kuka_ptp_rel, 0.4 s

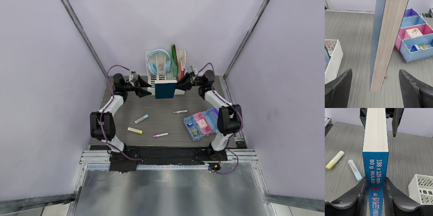R joints 11 101 74 47 -83 13, 371 -59 325, -8 100 4, 99 7 12, 19. L joints -4 95 68 26 83 -1, 372 112 294, 5 -100 0, -100 -5 3, 58. Camera -167 10 966, 50 2 -86, 0 -100 -3

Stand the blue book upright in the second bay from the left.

R: PTP_REL {A1 -0.12, A2 0.41, A3 -0.21, A4 0.86, A5 -0.01, A6 0.79}
R: GRIP(0.0)
L: GRIP(57.1)
